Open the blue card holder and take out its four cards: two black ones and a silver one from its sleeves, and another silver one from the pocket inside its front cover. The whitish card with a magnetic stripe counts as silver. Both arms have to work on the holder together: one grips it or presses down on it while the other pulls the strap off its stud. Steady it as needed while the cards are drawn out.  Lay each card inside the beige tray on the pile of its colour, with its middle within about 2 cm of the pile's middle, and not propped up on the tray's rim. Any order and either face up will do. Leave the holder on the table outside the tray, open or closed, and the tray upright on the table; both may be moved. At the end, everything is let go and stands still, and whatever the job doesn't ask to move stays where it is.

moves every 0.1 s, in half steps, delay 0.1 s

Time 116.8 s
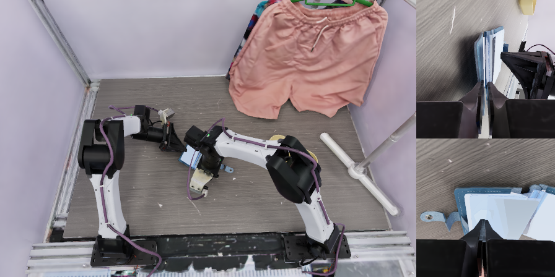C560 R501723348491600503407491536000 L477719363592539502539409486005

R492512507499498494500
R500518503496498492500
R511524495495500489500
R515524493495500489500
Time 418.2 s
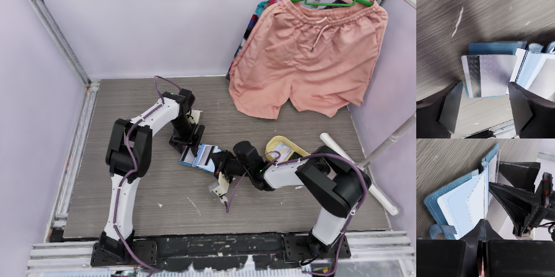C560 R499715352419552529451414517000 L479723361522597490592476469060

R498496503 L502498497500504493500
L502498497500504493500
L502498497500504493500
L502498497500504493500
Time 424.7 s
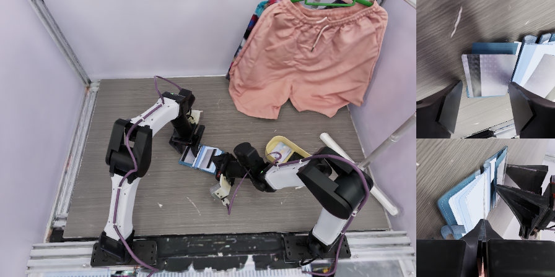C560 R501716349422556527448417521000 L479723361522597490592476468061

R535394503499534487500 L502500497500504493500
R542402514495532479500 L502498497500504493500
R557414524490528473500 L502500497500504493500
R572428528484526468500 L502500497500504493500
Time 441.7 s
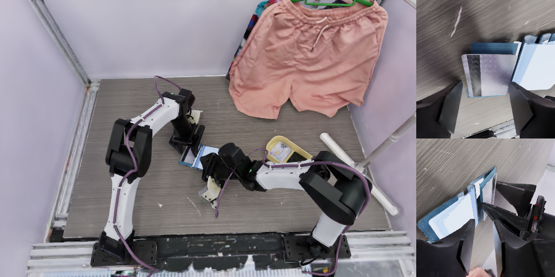C560 R492713346425561525442421520026 L479723361522597490592476468061

L502500497500504493500
L502498497500504493500
L502500497499504494500
L502500497500504493500
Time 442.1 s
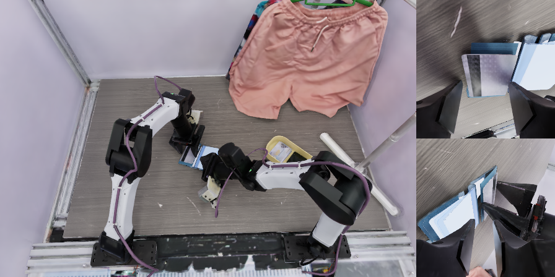C560 R492713346426562525441421520026 L479723361522597490592476468061

L502500497500504493500
L502500497500504493500
R490502503 L502500497500504493500
R480510503500500503500 L502500497499504494500
R475516504 L502498497500504493500
R475526504500500503500 L502498497500504493500
R482530504 L502498497500504493500
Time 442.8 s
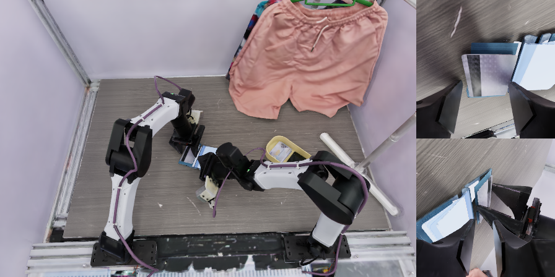C560 R490713346425561525442421520026 L479723361522597490592476468061

R485526507 L501500498499504494500
R484520508 L502500497500504493500
R486516509 L502500497500504493500
R486518509 L501498498500504493500
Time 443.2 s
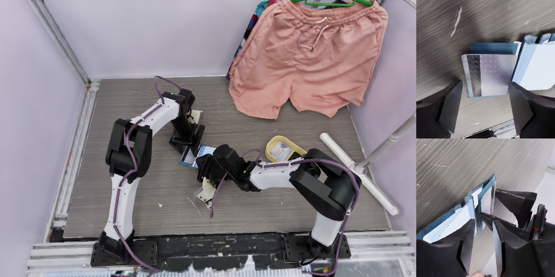C560 R488716346425561525442421520026 L479723361522597490592476468061

R487522508 L501498498500504493500
R488520506 L502498497500504493500
R492518504 L502500497499504494500
R495514504 L502500497499504494500
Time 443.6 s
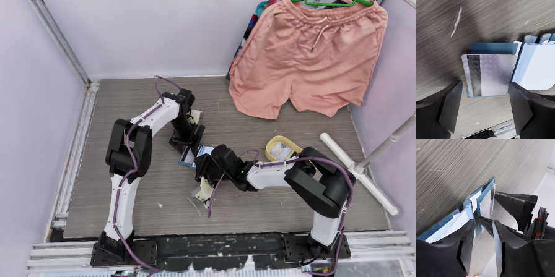C560 R486717347425561525443421520026 L479723361522597490592476468061

R496512505 L502498497500504493500
R496512505 L502498497500504493500
R498512503 L502500497500504493500
R499508502 L502498497500504493500
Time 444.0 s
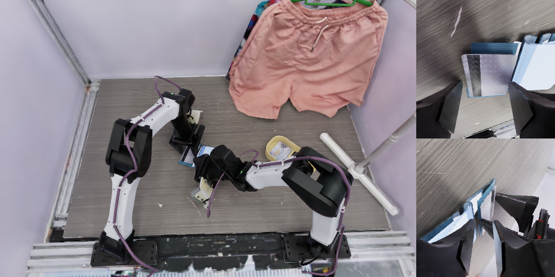C560 R486718347424561525443420520026 L479723361522597490592476468061

L502500497499504494500
L502500497499504494500
L502498497500504493500
L502498497500504493500
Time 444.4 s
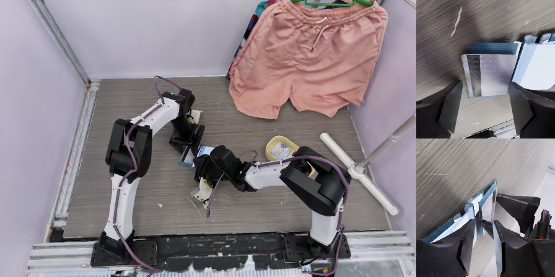C560 R485718347424560525443420520026 L479723361522597490592476468061

L502500497500504493500
R498504503500502503500 L502500497499504494500
R494508508 L502498497499504494500
R492510511502504507500 L502498497500504493500
R489510515502504507500 L502500497500504493500
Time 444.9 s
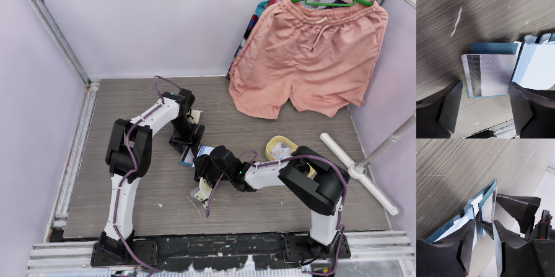C560 R485719348424560526444420520026 L479723361522597490592476468061

R488504513502504507500 L501500498500504493500
R487498511504502505500 L502498497500504493500
R488496509 L502498497500504493500
R489498505 L502498497500504493500
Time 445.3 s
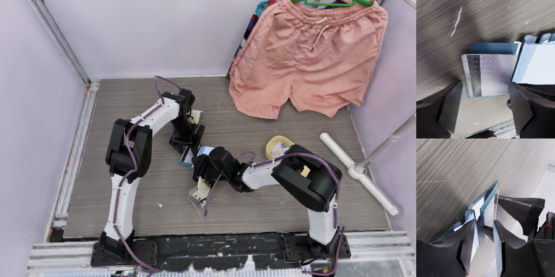C560 R483721349423558527446418520026 L479723361522597490592476468061

R489498505 L502500497500504493500
R488500503 L502500497499504494500
R488498503 L502500497499504494500
R488498503 L502500497499504494500
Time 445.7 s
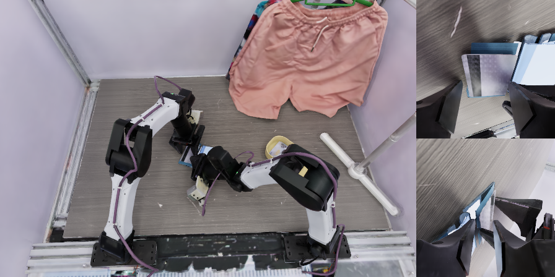C560 R482721350423557528447418519026 L479723361522597490592476468061

R492500501 L502498497500504493500
R496504499 L502498497500504493500
R500506497 L501500498500504493500
R500506497 L502500497499504494500
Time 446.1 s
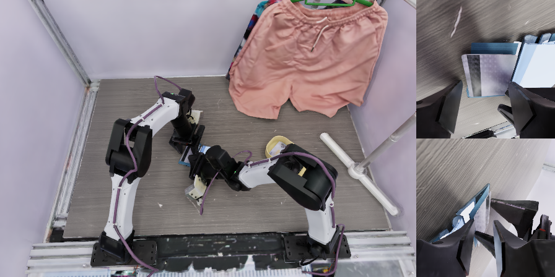C560 R480720351422556528447417519026 L479723361522597490592476468061

R501504498 L502498497500504493500
L502500497499504494500
L502498497500504493500
L502500497500504493500
R501504498 L502500497499504494500
R501504498 L502500497499504494500
L502498497500504493500
L501498498500504493500
L502500497499504494500
L502498497500504493500
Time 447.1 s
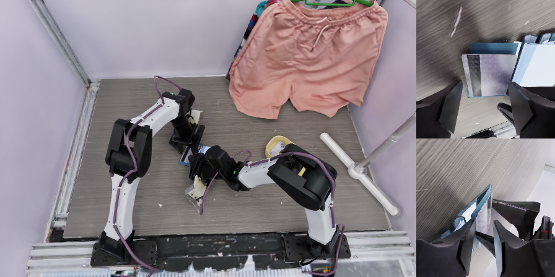C560 R480721351423557528447418519026 L479723361522597490592476468061

L502498497500504493500
L501500498499504494500
L502500497500504493514
L502498497500504493509
L501500498499504494507
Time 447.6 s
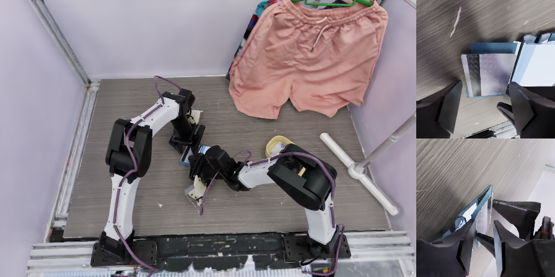C560 R480721350423557528446418519026 L480723361523597490591474468066

L496502499
L493504500
L494502501
L492490501
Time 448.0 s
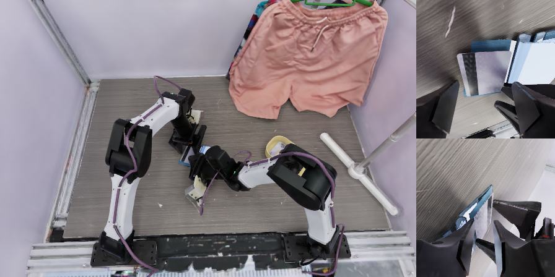C560 R480721350423557528446418519026 L480722361524596489591473468070

L488478503
L485466504
L481454506
L481454506504500505460
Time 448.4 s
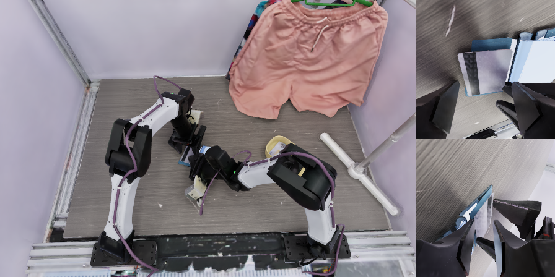C560 R480721350423557528446418519026 L479722361524596488590473467069

L487454508508500509460
L491458508511500513460
L491458508511500515468
L491456508513500517473
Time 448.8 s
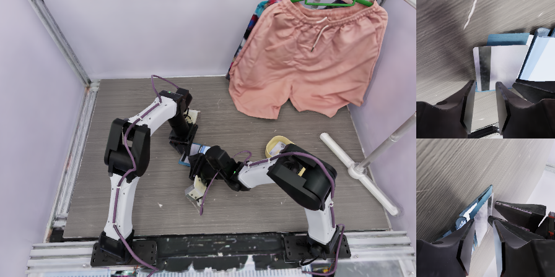C560 R480721350423557528446418519026 L475722361519598489592478467019

L494456508513500517489
L498454509514500518500
L498452509515498516500
L496456495513496512500
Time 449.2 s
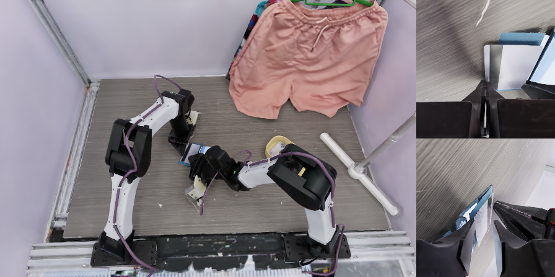C560 R480721350423557528446418519026 L473723361509599491593488465000

L493458482511496508500
L492460474511496505500
L495458476510496503500
L498458479509496502500
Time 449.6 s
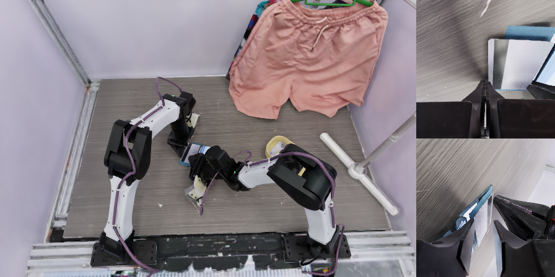C560 R480721350423557528446418519026 L471724359504600493593493464000

L503458485510496500500
L505456486511496498500
L505458484510498497500
L503458482508498499500
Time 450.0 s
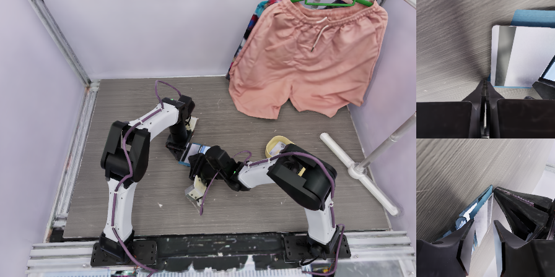C560 R480721350423557528446418519026 L470724356503600494593495465000

L503460480508498499500
L503460482507498500500
L503460485506496499500
L505462489
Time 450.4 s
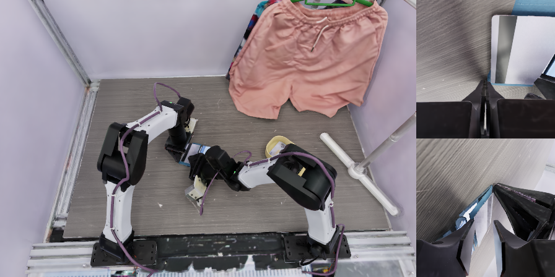C560 R480721350423557528446418519026 L469724355502600496593496464000

L505460489
L505460489
L505460489
L506462492
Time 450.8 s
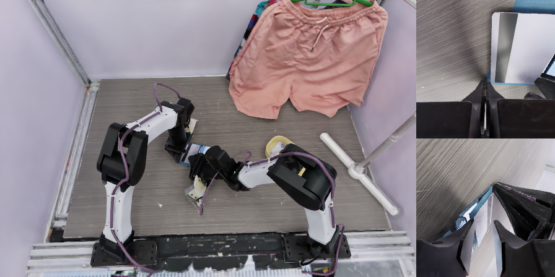C560 R480721350423557528446418519026 L469724354502600496594497465000

L506466499
L503478502
L502494501
L500504503
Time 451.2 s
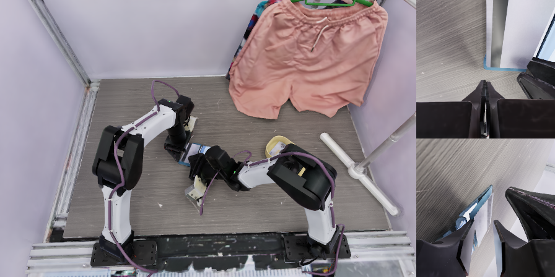C560 R480721350423557528446418519026 L469719353503600498594497466000

L502506504
L502506504
L502506504
L502506504
L502504504
L502504504
L502504504
L502504504
L496510509
L489514515
L484516518
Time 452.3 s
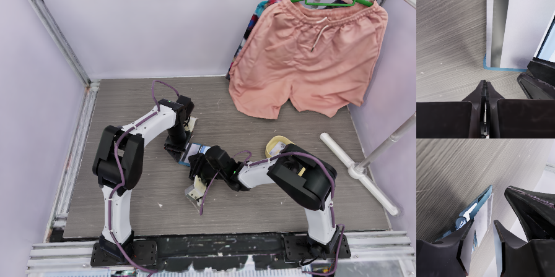C560 R480721350423557528446418519026 L469719353503600497594497466000

L482514521
L483510523
L486512519
L491514516
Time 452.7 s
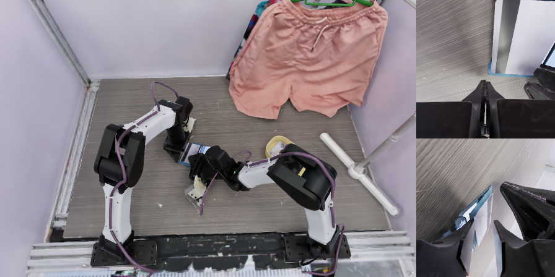C560 R480721350423557528446418519026 L468721353502600496594497466000

L493512512
L493516510
L492520507
L492520504
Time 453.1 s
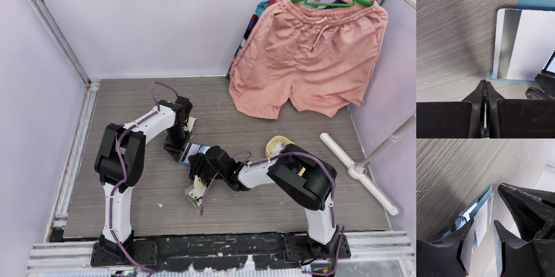C560 R480721350423557528446418519026 L468722355503600498594497466000

L492516501
L488514499
L488512496
L488510496
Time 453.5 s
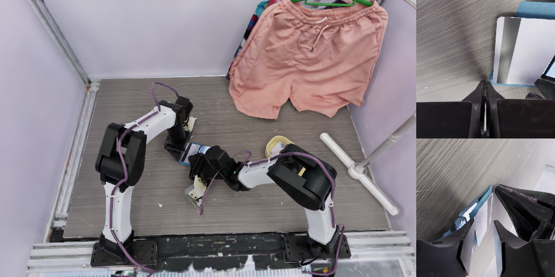C560 R480721350423557528446418519026 L469723356503600499594496466000

L488510496
L489510495
L491508496
L495506496
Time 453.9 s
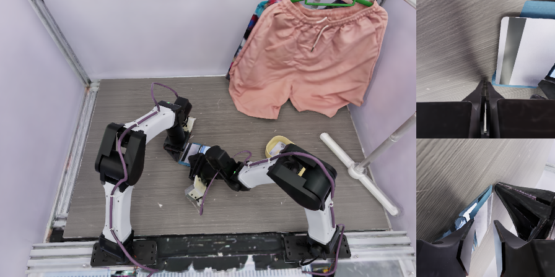C560 R480721350423557528446418519026 L468724356503600498594497466000

hold
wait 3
R497498500500500503500
hold
R496498502
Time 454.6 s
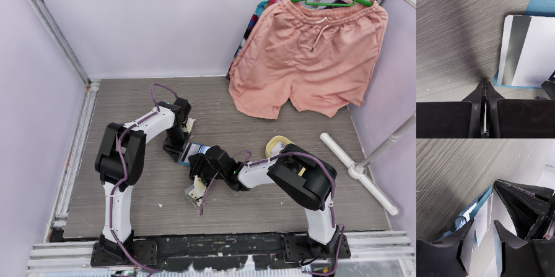C560 R480721351423557528447418519026 L467725355503600498594497466000

R497500500501500506493
R497500500501500506493
R497500500501500506494
R500504497501500506500
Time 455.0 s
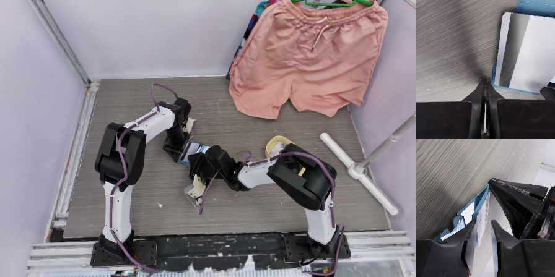C560 R479719351421554529449416518020 L467725355503600498594497466000

R502510497
R504514495
R506520492
R509522492
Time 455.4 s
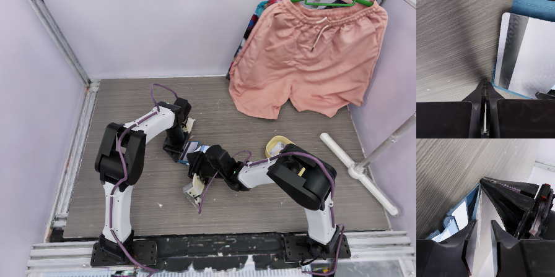C560 R478717352420551530451414517019 L467725355503600498594497466000

R509520492
R506516492
R505512494
R502508497
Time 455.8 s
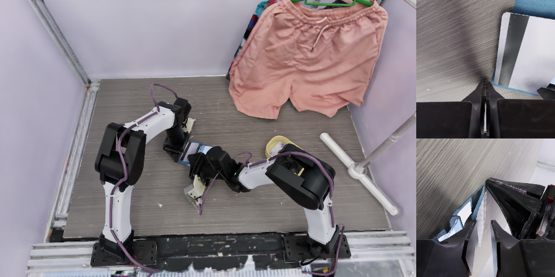C560 R479719351420552530451415518019 L467725355503600498594497466000

R502504497
hold
hold
hold
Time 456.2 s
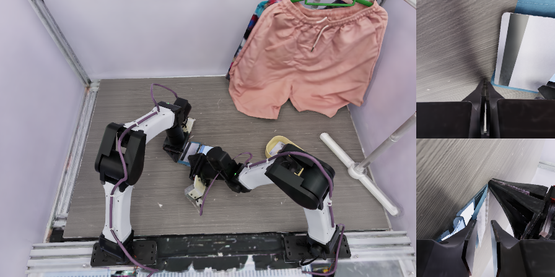C560 R479720351420552530451415518019 L467725355503600498594497466000

L504480508
L507462515
L522454528498500496500
L536450539498500493500
L544456538495500489500
L545462526491500488500
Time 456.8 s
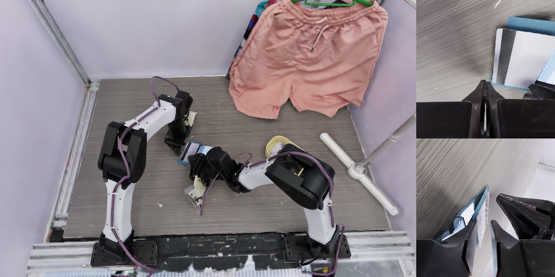C560 R479720351420552529451415518019 L469721360504600500594496465000

L536470509490500490500
L530478497490500490540
L525484483490500490540
L525488483491500488540
